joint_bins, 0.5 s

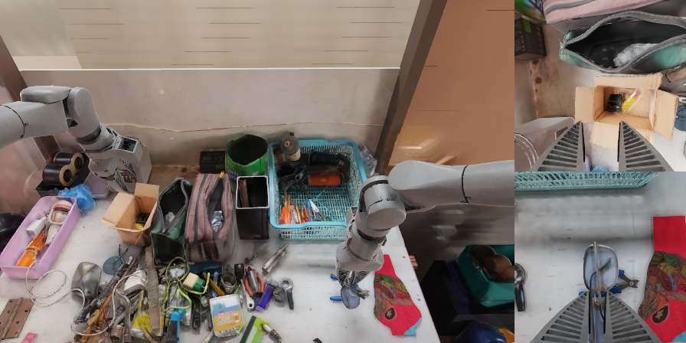R joints 41 -53 -150 -115 160 -28 -46, 422 -248 80, 6 0 -100, -5 -100 0, 19. L joints -35 43 143 -68 -34 1 -55, 674 361 201, 28 -4 -96, -95 13 -28, 47. Camera -16 -8 883, 73 -1 -68, -1 -100 0

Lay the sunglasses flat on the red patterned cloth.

139 118 114 132 116 116 136 26 128 128 128 128 128 128 128 101
